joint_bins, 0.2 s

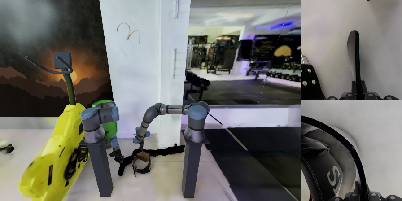R joints -33 -192 -52 -33 91 -24, 461 82 86, -9 -11 -99, 98 -17 -7, 9. L joints -67 -194 -104 1 82 -143, 249 308 85, -37 -29 -88, 15 92 -36, 10. Camera -740 -78 1212, 94 2 -34, 2 -100 -2

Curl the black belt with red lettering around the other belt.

128 128 128 128 128 128 0 130 126 127 132 125 121 0
